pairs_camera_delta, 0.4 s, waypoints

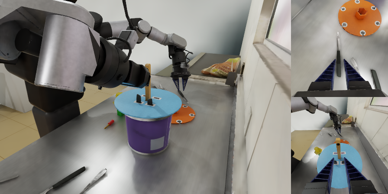R -12 -45 517, 38 3 93, 91 17 -37, 35. L 219 -48 1047, 5 98 -19, -99 3 -11, 29. Camera 424, 0 -91 -41

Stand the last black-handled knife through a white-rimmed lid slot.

R: position x=+0 y=+1 z=+0 rotation rx=+0.1 ry=+0.0 rz=+0.0 grip=+1 | L: position x=+3 y=-3 z=+6 rotation rx=+0.4 ry=+0.0 rz=-0.3 grip=+1
